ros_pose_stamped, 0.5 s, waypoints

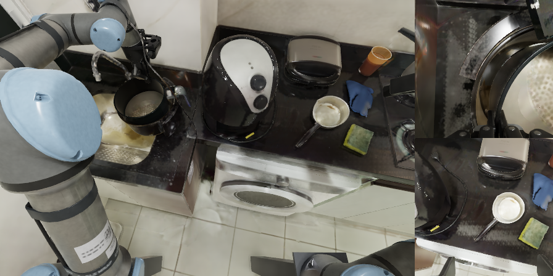R 372 -403 426, 47 1 -88, 2 -100 0, 88. L 678 229 119, -9 -10 -99, -98 16 7, 8. Camera 89 -4 773, 45 0 -89, 0 -100 0
right_pose: {position: {x: 0.3723, y: -0.4033, z: 0.4262}, orientation: {x: -0.970, y: -0.011, z: -0.242, w: 0.004}}
right_gripper: {position: 0.0875}
left_pose: {position: {x: 0.6782, y: 0.2295, z: 0.1191}, orientation: {x: 0.647, y: -0.759, z: 0.009, w: 0.067}}
left_gripper: {position: 0.0081}

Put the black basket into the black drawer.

left_pose: {position: {x: 0.6773, y: 0.2294, z: 0.0946}, orientation: {x: 0.643, y: -0.762, z: 0.008, w: 0.068}}
left_gripper: {position: 0.0003}
